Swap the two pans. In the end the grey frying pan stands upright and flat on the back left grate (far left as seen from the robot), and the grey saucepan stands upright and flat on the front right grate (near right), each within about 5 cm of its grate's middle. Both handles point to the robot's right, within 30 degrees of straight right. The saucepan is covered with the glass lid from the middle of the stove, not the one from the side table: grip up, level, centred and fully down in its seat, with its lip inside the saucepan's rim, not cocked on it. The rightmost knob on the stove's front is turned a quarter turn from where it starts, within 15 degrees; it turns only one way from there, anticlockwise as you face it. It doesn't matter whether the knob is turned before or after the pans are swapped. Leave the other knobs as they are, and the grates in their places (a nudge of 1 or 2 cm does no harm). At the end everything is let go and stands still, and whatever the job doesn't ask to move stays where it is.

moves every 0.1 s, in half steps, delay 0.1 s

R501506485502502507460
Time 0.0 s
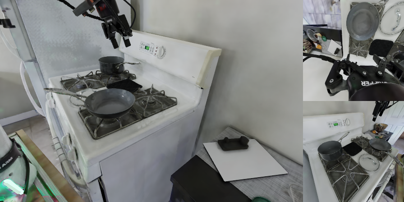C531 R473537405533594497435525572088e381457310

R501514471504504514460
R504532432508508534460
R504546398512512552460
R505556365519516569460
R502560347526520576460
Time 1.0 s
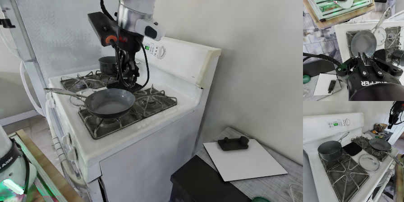C531 R475556365470593520459469586010e389457305

R455592376548530545495
R433596390549524531500
R419598402551520519500
R401598417551512506500
R393600429552508496500
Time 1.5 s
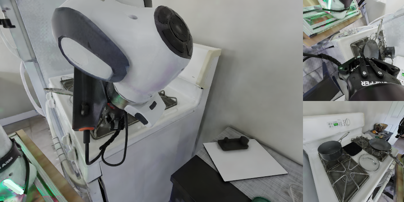C531 R465575340455573551485438577000e396457304

R391602435551506487500
R390606437550504483500
R398610452544504483500
R406616465537502485500
R428614495522500490500
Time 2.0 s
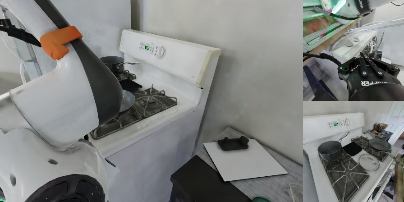C531 R444592329461556574483417553000e404458305

R444610517509496497500
R461588523502494501500
R474568521498494499500
R488542511
R501522504
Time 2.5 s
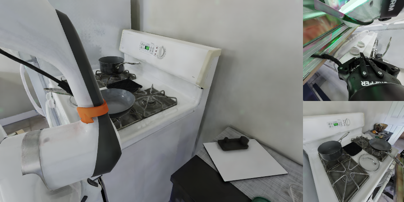C531 R433608332461551577482414547000e428464317

R508510501
R513504500
R513504500
R513504500
R510502501
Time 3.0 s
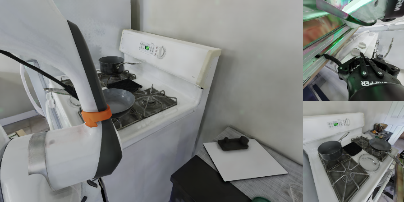C531 R433610332461551577481414548000e431466319

R506502500
R504500499
hold
hold
hold
hold
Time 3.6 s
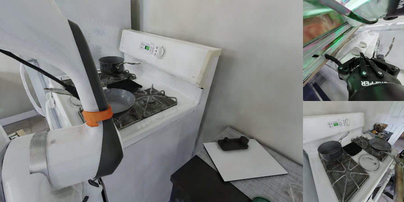C531 R434610332462552577480415548000e431466319

hold
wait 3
R496504507
R491508514
R482518528
R471526537
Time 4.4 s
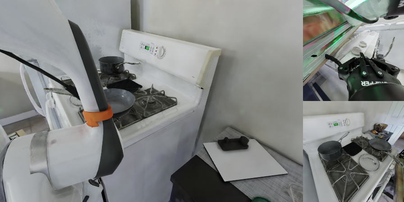C531 R434610333463552577479414547000e431466319

R464524539
R460520533
R463514528
R466510527
R470508528
